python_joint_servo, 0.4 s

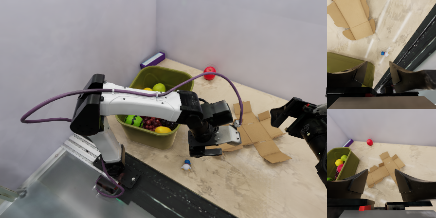R joints 22 62 55 -6 0 11, 349 -161 302, 91 35 -24, 31 -93 -19, 86. L joints -55 87 71 -52 -1 9, 192 48 149, 23 -31 -92, -89 -45 -7, 65. Camera -133 13 741, 55 31 -78, 50 -87 1
right.servo_j([0.376, 1.077, 0.955, -0.111, 0.006, 0.196])
right.gripper.move(0.086)
left.servo_j([-0.955, 1.515, 1.248, -0.901, -0.018, 0.162])
left.gripper.move(0.065)

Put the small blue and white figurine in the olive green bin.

left.servo_j([-0.971, 1.597, 1.178, -0.908, 0.012, 0.242])
